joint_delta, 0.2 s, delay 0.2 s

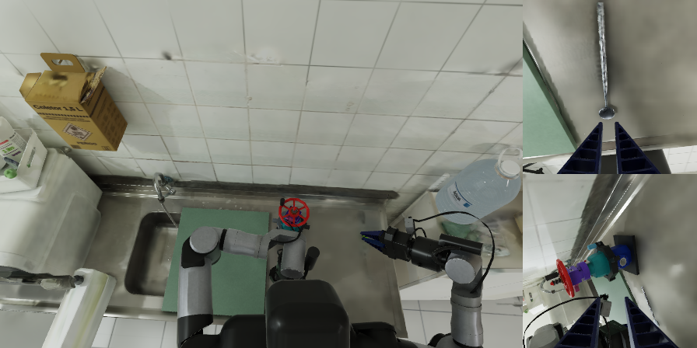R joints 6 -60 -41 -115 -115 81 -36, 331 -294 219, 52 66 -54, -42 -35 -83, 28. L joints -92 28 -73 -108 96 88 1, 197 -27 55, -16 3 -99, -22 -98 1, 16. Camera 58 50 1170, 48 0 -88, -2 -100 -1

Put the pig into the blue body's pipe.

R530552467480528518391501 L506497491510495499501501
